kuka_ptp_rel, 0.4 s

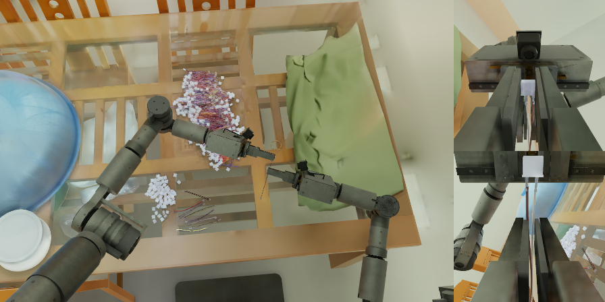R joints 98 -93 -73 -90 84 85 -23, 417 -130 196, 38 92 0, 46 -19 -87, 3. L joints -133 -108 122 -41 -100 79 34, 454 -125 215, -40 -92 -1, -46 19 86, 8. Camera 80 10 1207, 37 -2 -93, -8 -100 -1

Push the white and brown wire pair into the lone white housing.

R: PTP_REL {A1 0.50, A2 0.62, A3 -0.41, A4 0.05, A5 0.42, A6 -0.35, A7 0.67}
R: GRIP(0.0)
L: PTP_REL {A1 0.47, A2 0.43, A3 0.69, A4 -1.51, A5 -0.04, A6 -0.69, A7 -1.13}
L: GRIP(2.6)
